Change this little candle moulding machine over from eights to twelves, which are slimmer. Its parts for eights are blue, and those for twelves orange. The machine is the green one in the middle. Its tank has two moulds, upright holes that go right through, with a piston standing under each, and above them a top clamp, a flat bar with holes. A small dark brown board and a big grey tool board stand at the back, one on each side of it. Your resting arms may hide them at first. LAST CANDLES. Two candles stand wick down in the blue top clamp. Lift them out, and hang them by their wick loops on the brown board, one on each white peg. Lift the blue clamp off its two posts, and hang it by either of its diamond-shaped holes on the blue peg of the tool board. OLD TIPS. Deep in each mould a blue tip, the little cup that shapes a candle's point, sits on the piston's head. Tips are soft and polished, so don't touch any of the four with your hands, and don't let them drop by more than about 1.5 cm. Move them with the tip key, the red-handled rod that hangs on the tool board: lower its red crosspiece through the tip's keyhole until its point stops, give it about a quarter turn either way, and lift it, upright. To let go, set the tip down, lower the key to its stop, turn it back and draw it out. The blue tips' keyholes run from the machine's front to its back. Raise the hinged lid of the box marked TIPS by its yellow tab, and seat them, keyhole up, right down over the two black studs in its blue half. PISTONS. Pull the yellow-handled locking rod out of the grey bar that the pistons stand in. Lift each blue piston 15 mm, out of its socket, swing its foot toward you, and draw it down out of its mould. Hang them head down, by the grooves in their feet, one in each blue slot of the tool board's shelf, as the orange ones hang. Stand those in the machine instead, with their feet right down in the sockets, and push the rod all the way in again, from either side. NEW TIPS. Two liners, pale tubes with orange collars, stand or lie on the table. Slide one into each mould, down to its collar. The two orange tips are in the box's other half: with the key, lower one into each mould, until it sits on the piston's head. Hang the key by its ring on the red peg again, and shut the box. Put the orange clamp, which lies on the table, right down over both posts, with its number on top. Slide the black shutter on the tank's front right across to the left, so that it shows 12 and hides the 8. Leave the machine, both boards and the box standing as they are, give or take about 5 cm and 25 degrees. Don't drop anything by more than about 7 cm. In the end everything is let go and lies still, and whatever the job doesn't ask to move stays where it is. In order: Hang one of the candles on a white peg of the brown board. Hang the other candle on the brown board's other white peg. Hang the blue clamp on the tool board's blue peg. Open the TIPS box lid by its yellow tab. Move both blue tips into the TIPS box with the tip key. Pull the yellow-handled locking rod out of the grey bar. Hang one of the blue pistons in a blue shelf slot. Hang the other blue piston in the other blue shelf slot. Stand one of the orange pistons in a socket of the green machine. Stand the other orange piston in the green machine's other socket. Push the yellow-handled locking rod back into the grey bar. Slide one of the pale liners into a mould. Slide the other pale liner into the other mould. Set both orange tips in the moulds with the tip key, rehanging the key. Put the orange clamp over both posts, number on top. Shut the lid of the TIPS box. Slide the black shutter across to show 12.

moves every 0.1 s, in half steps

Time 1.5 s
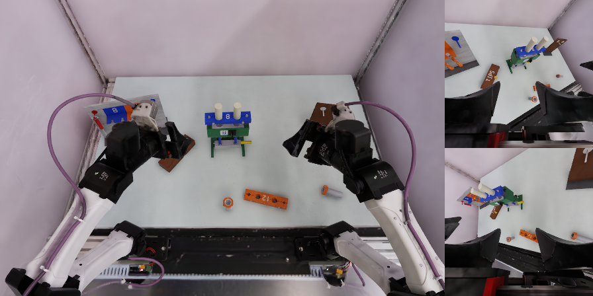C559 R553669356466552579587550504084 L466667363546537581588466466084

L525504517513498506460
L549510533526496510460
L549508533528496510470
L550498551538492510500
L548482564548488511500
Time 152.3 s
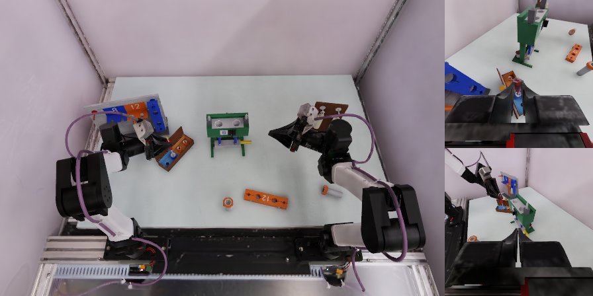C559 R537682376410501543543500590002 L453708384588516545546500411014

L498508502
L498508502
L498508502
L498508502
L498508502
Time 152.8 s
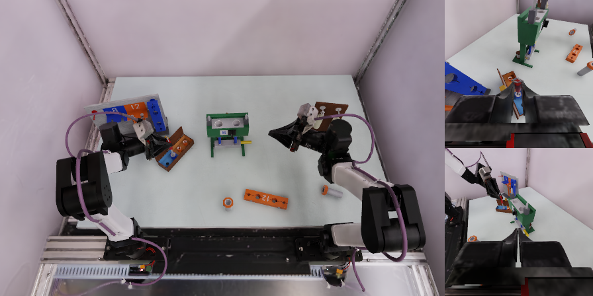C559 R537682376410501543543500590002 L453708384588516546546501411014

L498508500
L500508500
L500508500
L498506502494496503490
L498502502494496503490
L498502502494496503490
L498502502494496503490
L498502500494496503490
L498504502494496503490
L496504503494496503490
L496504503494496503490
L496502503494492503490
L496500503496488503490
L496500503498486502490
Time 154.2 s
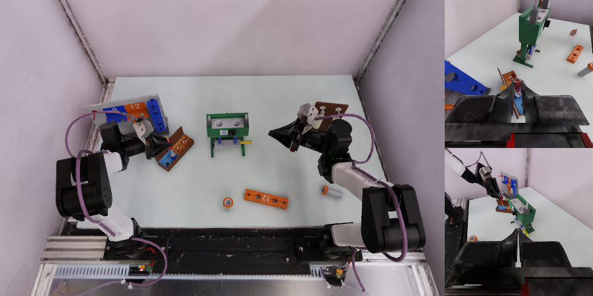C559 R537682376410501543543500590002 L453708385586517547548500412014

L496500501500484500490
L498500500500484500490
L498500500500484498490
L496500503500482498490
L496500501500482498490
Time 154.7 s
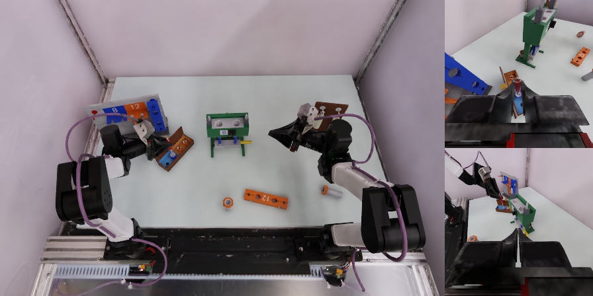C559 R537682376410501543543500590002 L452708385582517554555500416014

L498500500500480500490
L498500502500480500490
L498500502500480500490
L496500503500480498490
L496500501502480498490
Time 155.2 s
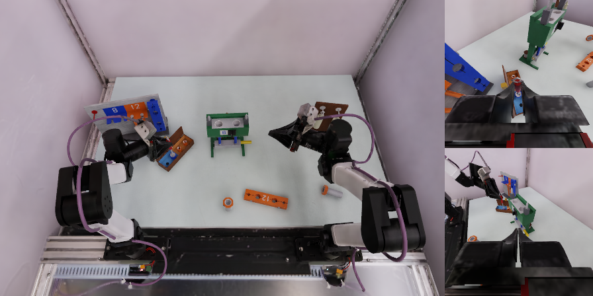C559 R537682376410501543543500590002 L452708385576518562563499422014

L496500501502480498490
L498500500502480498490
L498500500502480500490
L498500500502480500490
L498500500502480500490
